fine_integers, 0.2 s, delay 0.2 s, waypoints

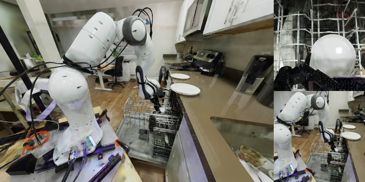R 594 -19 -225, 36 -40 -84, -75 -66 -1, 89. Camera 29 -418 304, 52 73 -45, 81 -58 0
59351,-1881,-22513,25670,-11672,7486,8857

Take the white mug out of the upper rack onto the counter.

59363,-2185,-24527,25568,-11778,7306,8825
